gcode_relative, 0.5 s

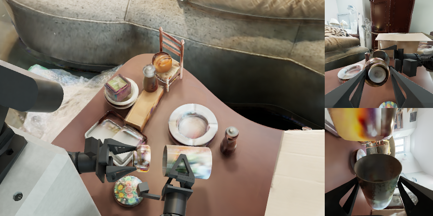R 412 -113 138, 95 30 -3, 8 -16 98, 87. L 370 8 157, 44 -89 13, -90 -44 1, 58. Camera 21 -259 1095, 48 24 -85, 42 -91 -2

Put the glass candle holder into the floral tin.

T1 G91 G1 X0.0 Y0.0 Z0.0 A0.0 B0.0 C0.0 S46.3
T2 G91 G1 X2.3 Y-12.2 Z-3.8 A0.2 B0.1 C-0.2 S16.8
